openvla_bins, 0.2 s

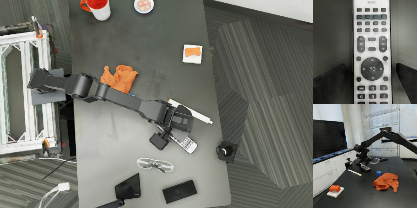R 74 116 1096, 30 40 87, -65 75 -13, 67. Camera 1125, 0 -18 -98

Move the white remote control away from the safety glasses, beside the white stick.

128 129 132 128 128 128 98
